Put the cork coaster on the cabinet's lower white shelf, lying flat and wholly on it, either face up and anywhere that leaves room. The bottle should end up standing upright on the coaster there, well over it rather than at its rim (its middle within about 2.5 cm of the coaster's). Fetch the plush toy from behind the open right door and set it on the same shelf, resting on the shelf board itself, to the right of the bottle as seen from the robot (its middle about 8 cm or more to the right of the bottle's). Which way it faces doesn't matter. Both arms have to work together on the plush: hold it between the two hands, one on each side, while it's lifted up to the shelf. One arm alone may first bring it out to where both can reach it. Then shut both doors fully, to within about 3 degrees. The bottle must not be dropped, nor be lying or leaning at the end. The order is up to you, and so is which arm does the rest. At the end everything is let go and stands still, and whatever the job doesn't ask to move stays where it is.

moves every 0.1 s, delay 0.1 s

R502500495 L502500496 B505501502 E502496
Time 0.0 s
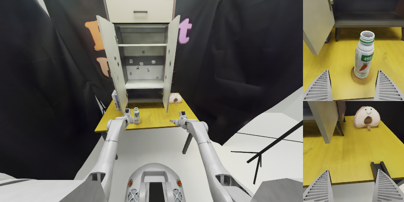C533 R560663408497566575600503501118e552603261 L448658412498562579600501502119e439603263 E500533

R504500489 L504500491 B510501503
R505502485 L505502488 B515502504
R506504484499501500500 L505503487499501500500 B519502505
R505504483 L504503487 B521503505
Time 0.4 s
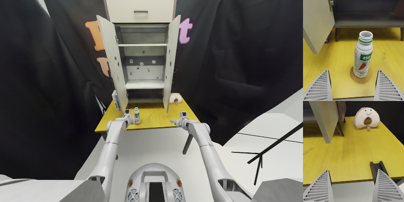C533 R561662405497566575600503501118e553604259 L449658410498561579600500502119e439603261 E500533

R505503483 L505502487 B522503505
R505503483499501500500 L505503487500501500500 B522504505
R505503484 L504503487 B522504505
R505504484499501500500 L504502487500501501500 B522504505
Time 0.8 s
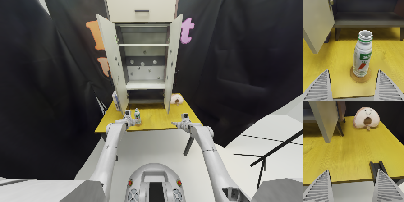C533 R564663400498566575600503500118e554605253 L451659405499561579600500501119e440605257 E500533

R505503483 L505500488 B522504505
R505503483500501501500 L504501488499501501500 B522504505
R505503483 L503502488 B522504505
R504502484500501500500 L503502487 B522504505
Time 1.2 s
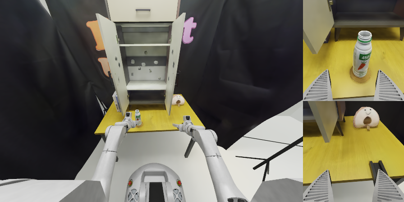C534 R567665393499566575600503499118e555607248 L455660401501561579600500499119e441607252 E500533

R503501485 L503503487500501500500 B522504505
R504501485500501500500 L503503487 B522504505
R505501485 L504501488 B522504505
R505501486500501501500 L505500488 B522504505
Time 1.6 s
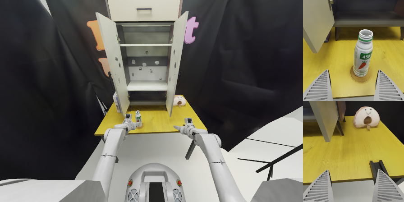C533 R571662385500566575600503498118e558604239 L459658394501562579600500498119e444604245 E500533

R504501486500501501500 L504501488500501500500 B522504505
R503501485 L503501488 B523503505
R503501485500501500500 L504500488 B523503505
R503501485 L505500488500501501500 B523503505
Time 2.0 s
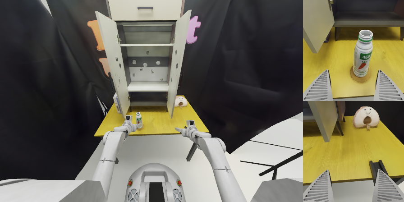C533 R572665383500566575600503498118e558606237 L460660392502562579600500498119e445607243 E500533

R504500486 L503501488 B522504505
R505500485500501500500 L502501488 B522504505
R504500485 L502501488500501501500 B522504505
R504501485500501501500 L503501488 B522504505
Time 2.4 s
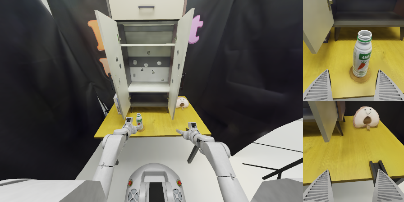C533 R572662375501566575600502496118e556603230 L461657386502562579600500497119e443604238 E500533

R503501486 L503500488 B522504505
R502501485500501501500 L503500489 B522504505
R502500485 L502500489500501500500 B522504505
R503500485 L503500489 B522504505
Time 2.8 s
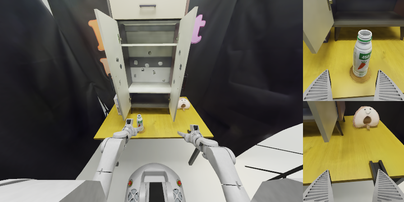C534 R574667371502566575600503495118e557607226 L463662382503562579600500496119e443609234 E500533

R503500485500501500500 L504500488 B523504505
R503501485 L505500488 B523504505
R504501485 L503500488 B523504505
R505501485500501500500 L502500489500501501500 B522504506
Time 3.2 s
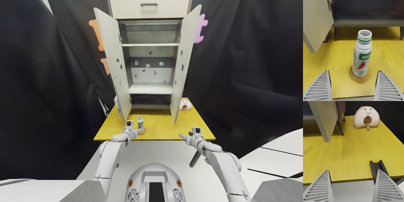C533 R572657366503566575600503494118e553595221 L461652378504562579600500495119e439598231 E500533

R503500485 L502500489 B522503506
R502500485500501501500 L503500488 B522503505
R503500485 L504500488 B522503505
R503501485 L502500488500501500500 B522504505
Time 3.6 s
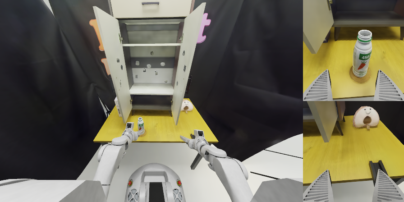C533 R575663362503566575600503493118e554599218 L464658376505562578600500494119e441603229 E500533

R503501485500501500500 L502500489 B522504505
R502500485 L503500488 B522504505
R503500485 L504500488 B523504505
R504500485500502500500 L503500488500501501500 B523504505
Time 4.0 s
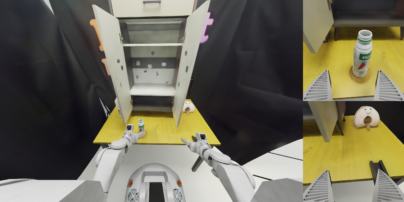C533 R578665353504566575600503492118e554599209 L467660369506562578600500492119e441604222 E500533

R503500485 L502499489 B523504505
R503500485 L502499489 B523504505
R503501485 L502500489501501500500 B522504505
R502501485 L502500488 B522503505
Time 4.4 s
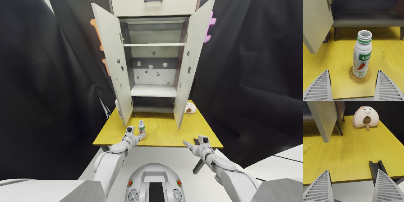C533 R580664349505566575600502491118e555595205 L469659364506562578600500492119e443602217 E500533

R503500485500501501500 L502500487 B522503505
R503500485 L503500488 B522503505
R502500485 L503500488500501501500 B522504506
R502500485500501500500 L502500488 B522504505
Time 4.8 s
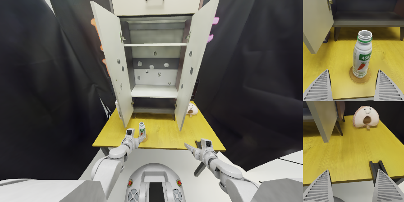C533 R579664346505566575599503490118e552592203 L468659363507562578600500491119e440600216 E500533

R503500485 L502500489 B522504505
R503500485 L502500489 B522504505
R504500484500501500500 L502499488500501500500 B523504505
R503500485 L502499488 B523504505
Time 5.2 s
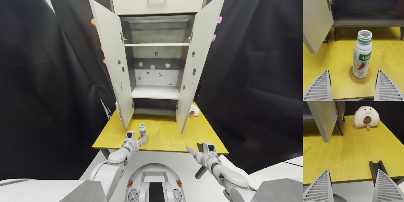C533 R581661339506566575599502490118e553585196 L470656356507562578600500490119e441595210 E500533

R502500485 L503500488 B523503505
R502500485500501501500 L503500488 B523503505
R503500484 L502500488500501501500 B522503505
R503500485 L502499488 B522504505
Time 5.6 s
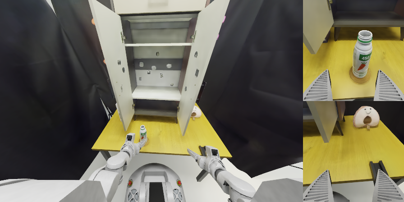C533 R584662333508566574599503487118e552582192 L473657354509562578599500488119e440594208 E500533

R502500485500501500500 L502499488 B522504505
R502500485 L502500489501501500500 B522504505
R502500484500502500500 L502500489 B522504505
R502500485 L502500488 B522504505
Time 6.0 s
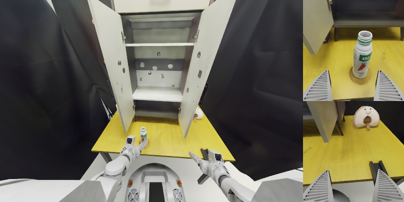C533 R582663325509566574599503485118e548579186 L472658347511561578599500486119e436592202 E500533

R501500490 L501500492 B518503504
R501500496 L500500497 B513502503
B508502501
B505501501
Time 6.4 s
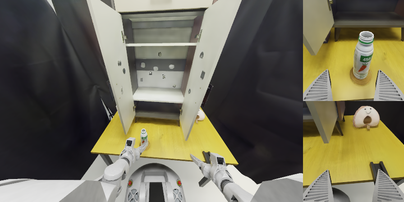C533 R587667320510567574599503485118e551581182 L477662343511562578599500486119e440595197 E500533

hold
hold
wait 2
R491500500501497500500 L501499500502501500500
R482500501502494500500 L503499499505502499500
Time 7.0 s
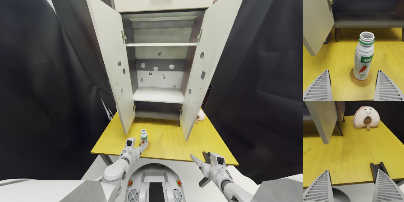C533 R586667320509566575599503486118e552580181 L477661343511560579599500486119e439594196 E500533

R464501500502488500500 L505502497510503498495
R453501500502484500500 L507503497514503497495
R447501500503482500500 L510504495516504496493
R445501500503482499500 L509503495517504496495
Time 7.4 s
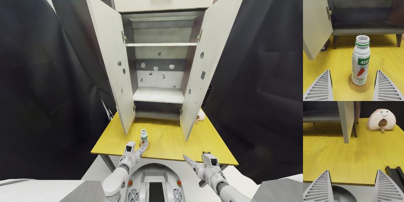C533 R571667321495563577600505502118e556579178 L479661343515547587598501482113e437591193 E500533

R444502499503482499500 L508502495516504496493
R444501500504481499500 L507502496516504496500
R444500502504481499495 L505500500513503497500
R445499503504482499495 L504499501509501497500
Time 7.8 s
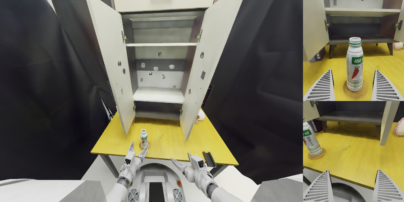C533 R545667320473559576595504530117e564579178 L483662341522524594597501477105e434592195 E500533

R446499503504482499500 L502497502505501498500
R448499504504482500500 L500498502
R461499504504487500500 L499498502
R474499504503491499500 L498499502
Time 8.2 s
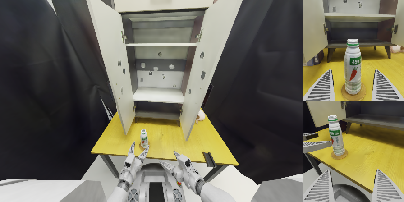C533 R526667320457555571586503551114e570583181 L484662341524520595597501476105e434594197 E500533

R487500503502495499500 L498498502
R496500503 L498498502
L499499502
L499499501
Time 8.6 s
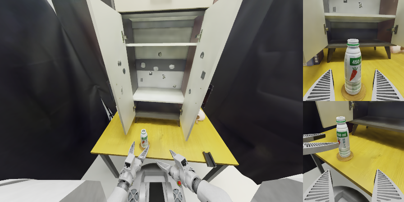C533 R523667321454555570584502554114e571585183 L484662341524520595597500476105e434594198 E500533

hold
hold
hold
hold
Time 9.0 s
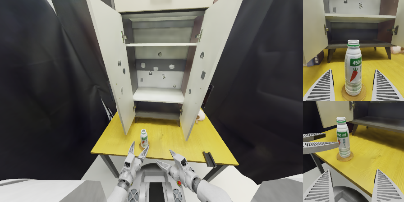C533 R522667321454555570584501554114e571585183 L484661341524520595597500476105e434594198 E500533

hold
L501502505
L502503509
L504504519
L507507526499499500500
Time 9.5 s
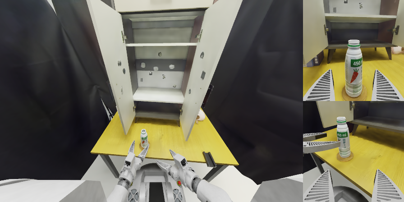C533 R522667321454555570584501554114e571585183 L484662345524519595597501476105e434596201 E500533

L509508530
L509508531
L507506527500500500490
L507504523500500500490
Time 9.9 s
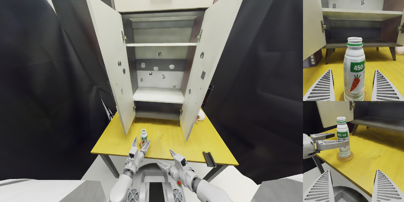C533 R522667321454555570584501554114e571585183 L486665354523520595597500477102e437600207 E500533

L506504515500500500492
L505503509
L503502504500500500463
L503500502500500500465
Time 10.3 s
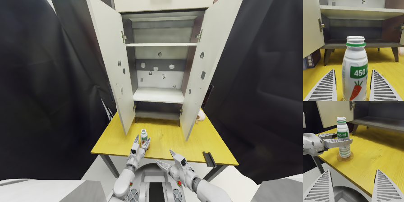C533 R522667321454555570584501554114e571585183 L487666360523520595597499477082e438602212 E500533

L502500501500500500484
L502500500500500501494
L502499500500500501493
L503500500500500500493
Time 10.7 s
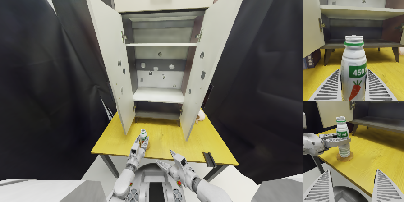C533 R522667321454555570584501554114e571585183 L487666360522519596597500477063e438602212 E500533

L502501500
hold
hold
hold
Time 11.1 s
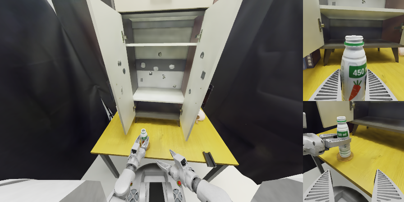C533 R522667321454555570584501554114e571586184 L488666360522520595597499477063e438602212 E500533

R493503505 L500495500
R486506511 L500490500
R475511522 L498482502
R465515530 L496477505
R461515536500501499500 L491471513499498501490
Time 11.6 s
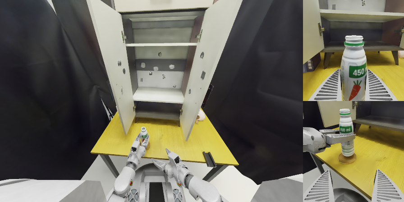C533 R514670326453555570583501555114e568590189 L488660361522519596597499477063e438602210 E500533

R460515538 L487470520499496500490
R463515537 L483468528500494500504
R466516535 L482468533500493500500
R473517530 L482467535500494500500
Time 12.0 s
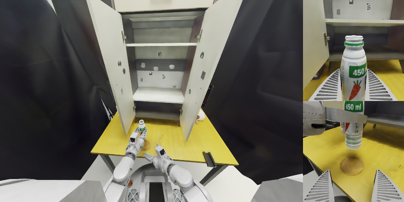C533 R497677339454555570584500555114e559599202 L483648370517521596599500483063e439602210 E500533

R479518526 L482468534501494500500
R485517523 L486475526501495500500
R487515521 L490482518501497500500
R490511516 L493491510
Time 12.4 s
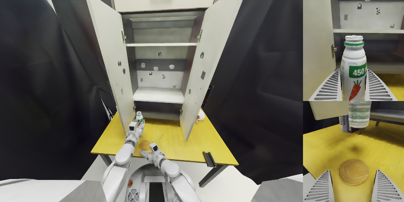C533 R490686348455556570584500555114e553603213 L477637382510520597600500490063e442605216 E500533

R492507512 L496496504
R495502506 L498499501
R497499503 L498500501
R498498501 L498501501499500500490
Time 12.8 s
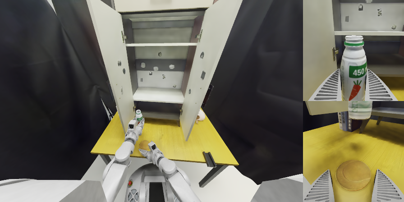C533 R488688351455556570584499555114e551604217 L477636382509520598600500490063e442605217 E500533

R498499501 L498500500500500500504
R498499501
R499498501
hold
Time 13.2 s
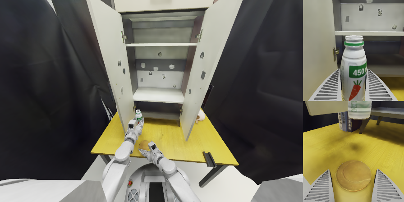C533 R488688351455555570584500554114e551604218 L476636383509520598600500491063e442605217 E500533

hold
hold
hold
R500503500499499500495
R500505500499499500495
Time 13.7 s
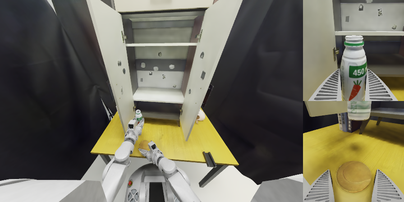C533 R487688352454555570584500555113e551604218 L476636383509520598600500491063e442605217 E500533

R502507500
R503506500 L500501501499500500490
R502504501500500499495 L500501501499500500504
R502504501501500499495
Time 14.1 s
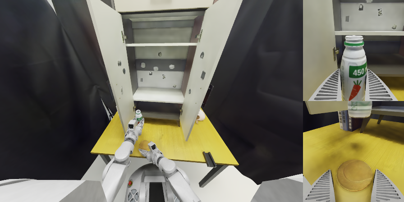C533 R487689351454556569584501555108e551605219 L476636382509520598600500490063e442605217 E500533

R502503501501500499494
R501501501500500500494
R501500501500500500494
R501501500500500500494
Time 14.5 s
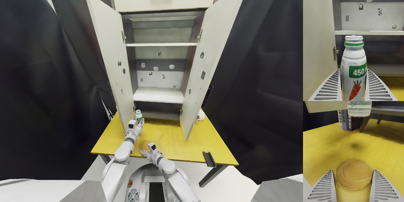C533 R487690352454555570584500555099e551605219 L476636383509520597600500490063e442605217 E500533

R501501500500500499494
R501501500500500499494
R501501500500500500494
R501501500500500500494
